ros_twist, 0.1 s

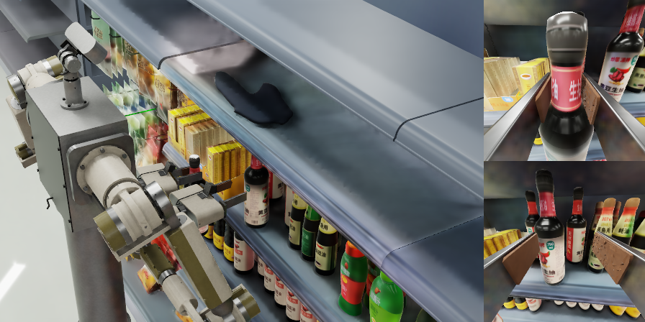R 399 -68 176, 100 9 1, 9 -100 0, 68. L 378 139 127, 100 -8 -1, -8 -100 0, 33. Camera -428 -1586 1343, 42 74 -53, 87 -49 0

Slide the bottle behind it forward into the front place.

right_twist: {linear: {x: -0.008, y: -0.012, z: -0.012}, angular: {x: 0.00, y: 0.00, z: -0.03}}
right_gripper: {position: 0.067}
left_twist: {linear: {x: 0.001, y: -0.027, z: 0.066}, angular: {x: -0.01, y: -0.02, z: 0.06}}
left_gripper: {position: 0.000}
